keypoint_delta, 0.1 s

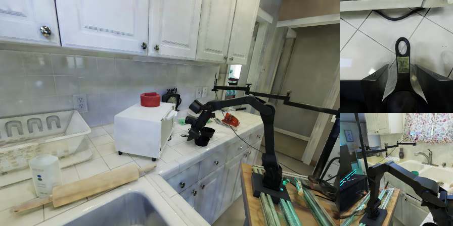R 145 419 828, -43 89 11, 28 1 96, 46. Camera 446, 2 31 95, 100 -6 0

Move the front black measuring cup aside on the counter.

R500500500501501504498500495
